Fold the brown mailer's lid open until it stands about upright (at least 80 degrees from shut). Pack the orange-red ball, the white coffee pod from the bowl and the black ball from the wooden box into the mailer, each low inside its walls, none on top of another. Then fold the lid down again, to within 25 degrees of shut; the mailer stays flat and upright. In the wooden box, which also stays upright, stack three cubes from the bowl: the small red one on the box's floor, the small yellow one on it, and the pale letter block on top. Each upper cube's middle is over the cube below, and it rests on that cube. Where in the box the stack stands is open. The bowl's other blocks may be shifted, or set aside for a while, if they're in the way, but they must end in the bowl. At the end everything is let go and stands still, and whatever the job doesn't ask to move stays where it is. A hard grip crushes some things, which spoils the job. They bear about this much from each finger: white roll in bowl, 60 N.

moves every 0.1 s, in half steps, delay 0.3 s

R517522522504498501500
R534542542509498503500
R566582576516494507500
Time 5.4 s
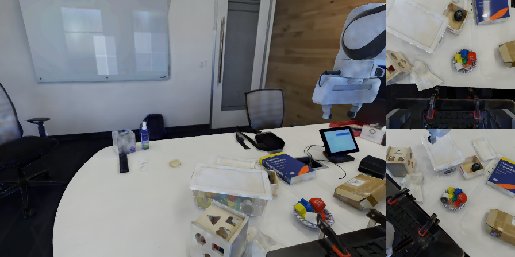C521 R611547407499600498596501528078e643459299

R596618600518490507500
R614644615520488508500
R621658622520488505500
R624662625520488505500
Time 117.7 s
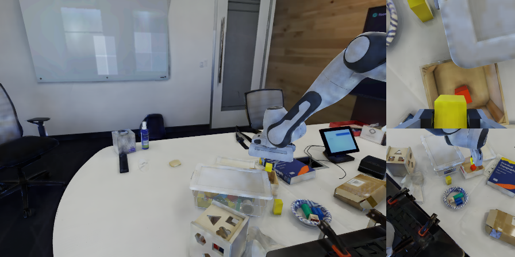C521 R595635484506600502408505539030e631506405

R489532517
R489504520
R487490519
R489488514
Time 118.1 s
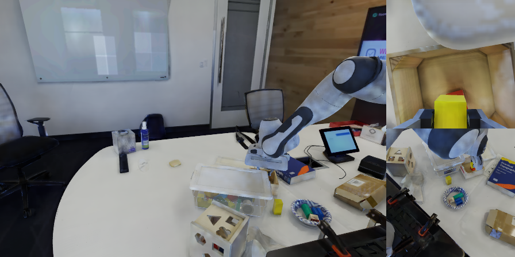C521 R594649487505600500407505535030e630520409

R490494507
R496498501
hold
hold
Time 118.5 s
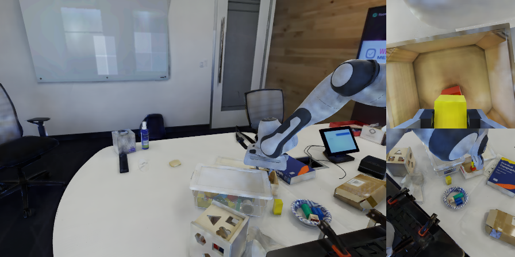C521 R593649490506600501406505535030e629522410

hold
hold
hold
hold
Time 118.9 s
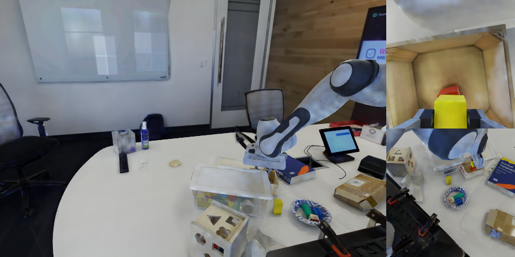C521 R592649490507600501406506534030e628522410

hold
R504498504479506507500
R509496508456512516500
R503504517461510517500
R496516527475508517500
R489524520487504513500
R480524509493502510500
R477516503496500510517
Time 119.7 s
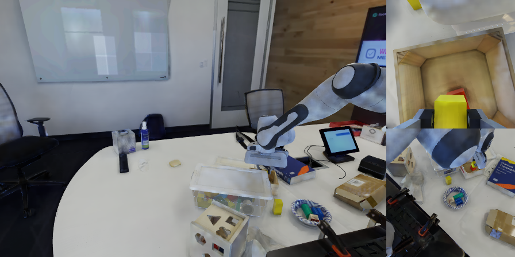C521 R594648490505599486407510536030e631525410

R479506502497500509517
R480498500497500506510
R482496499497498506500
R486496497
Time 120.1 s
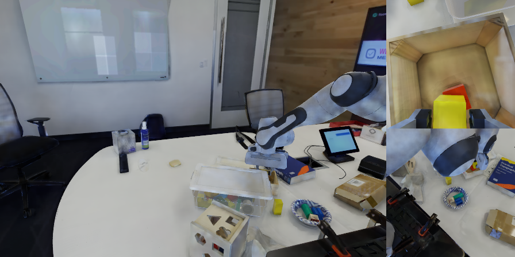C521 R595651492502598482408508538042e631532411

R490498499
R496500499
hold
R506474489
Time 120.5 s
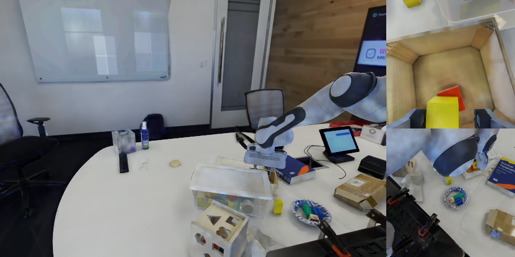C521 R593651492499598481408506538046e631533411

R510448479
R515422470501500499512
R521400464503500500512
R542412440506500500507
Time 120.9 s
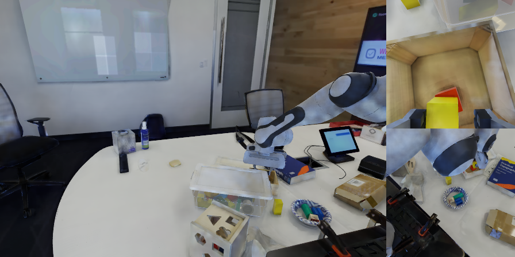C521 R592650492499598481407506537046e631532410

R560434416507502499500
R581462378508502500500
R595482349510502498500
R597492327510500496500
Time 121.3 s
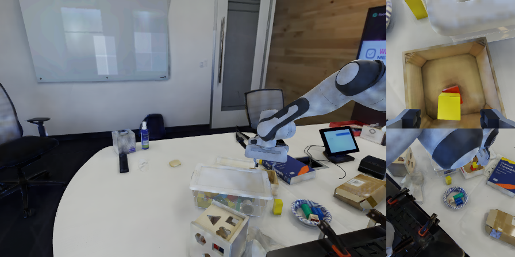C521 R594641491499599483407505536058e634522410

R593494314511500494500
R584494308511500494500
R576492306513500496500
R572490307513502496500
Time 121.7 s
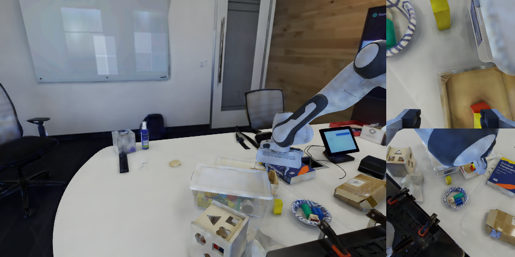C521 R605641476497599486406502535058e642509406

R570488308511502497500
R565486317511502497500
R558486327511502497500
R540496362510504498500
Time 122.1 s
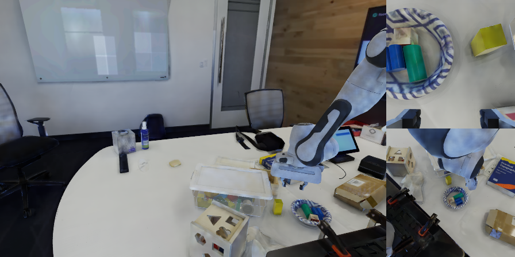C521 R616645452499600492405502533058e645500402

R522508395506506500500
R505498435504506501500
R495490459503506503500
R495486470501506504500
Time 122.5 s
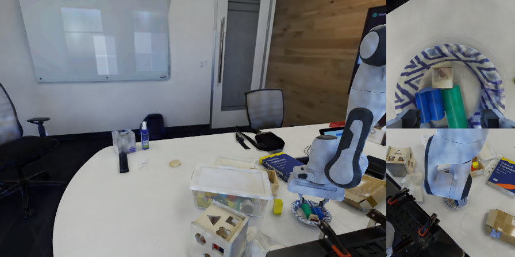C521 R626648431501600497405502531058e639496401

R498484473501506504500
R501484473501506504500
R501484473500506506500
R498486473500506506500
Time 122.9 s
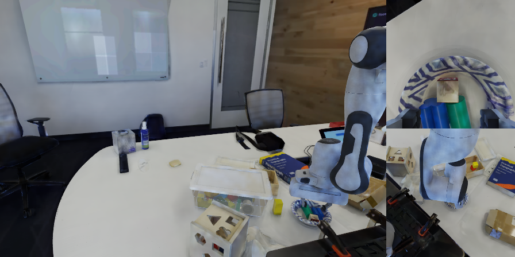C521 R625649428502600498405503531058e633496401

R498486473500506506500
R501486476500506503500
R503486483500506503500
R501486493
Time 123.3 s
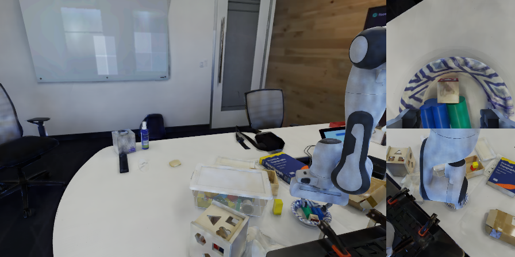C521 R626649428502600498405502531058e633496401

R500490500
R500494503
hold
hold
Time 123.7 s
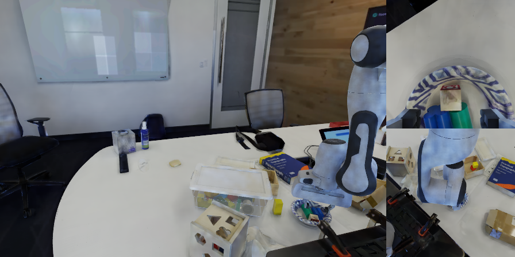C521 R626648424500600498406501533058e633495401

R500504500
R500504500
R499504499
R497504500
R497504500
R497504500
R500504500
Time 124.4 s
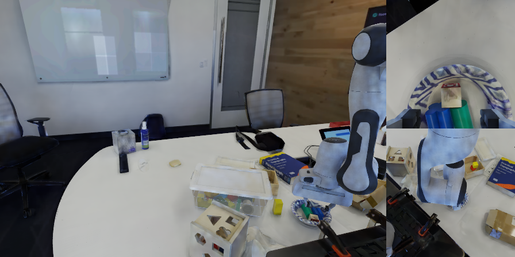C521 R626647425500600498406500534058e634494400

R500504500
R501504501
hold
hold
hold
